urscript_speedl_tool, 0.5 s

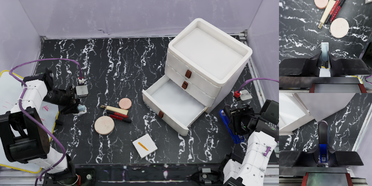R 348 858 365, -18 75 64, 96 0 27, 24. L -293 865 445, 59 80 14, 25 -1 -97, 20. Camera 950, -3 86 51, 100 3 0

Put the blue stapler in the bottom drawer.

speedl(in_tool([0.003, -0.008, -0.008, -0.01, -0.01, 0.00]), a=5) # right
rq_move(255) # right
speedl(in_tool([0.009, 0.006, 0.007, -0.02, -0.01, 0.02]), a=5) # left
rq_move(255) # left
